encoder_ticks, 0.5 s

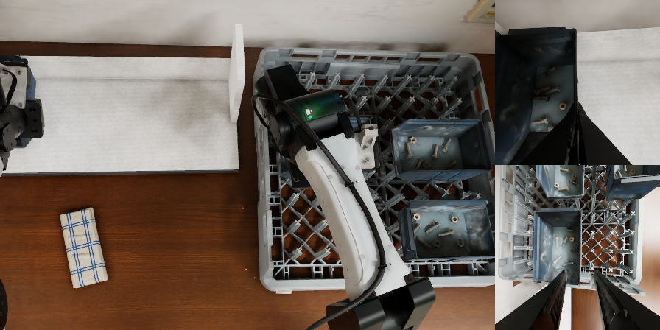R joints 17 122 125 -95 26 109, 404 -201 219, 12 -42 -90, -99 -1 -13, 40. L joints 10 127 96 -21 2 10, 561 337 88, 60 6 -80, 1 -100 -6, 2. Camera 150 9 953, 32 -11 -94, -4 -99 10
2245,3438,3471,973,2347,3284,40,2160,3496,3135,1809,2067,2158,2

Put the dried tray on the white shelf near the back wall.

2245,3438,3471,973,2347,3284,41,2151,3519,3139,1803,2055,2151,0
